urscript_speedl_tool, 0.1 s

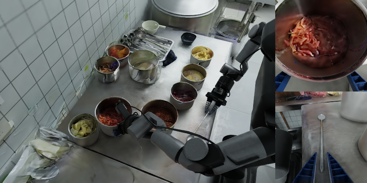R 408 1096 767, -54 43 -72, -80 0 60, 23. L -79 1022 631, -39 77 51, 79 0 61, 101. Camera 1109, 0 76 64, 100 0 0

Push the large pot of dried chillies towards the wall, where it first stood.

speedl(in_tool([-0.004, 0.002, -0.004, 0.00, 0.00, 0.00]), a=5) # right
rq_move(190) # right
speedl(in_tool([0.031, 0.010, 0.022, 0.08, -0.01, -0.10]), a=5) # left
rq_move(0) # left
